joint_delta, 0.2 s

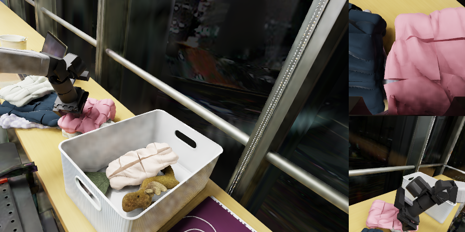R joints 33 154 138 -44 -6 -17, 498 325 61, 37 35 -86, 77 -64 7, 41. Camera 310 -412 551, 59 64 -48, 79 -57 21

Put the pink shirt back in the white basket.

R496421482443501505459
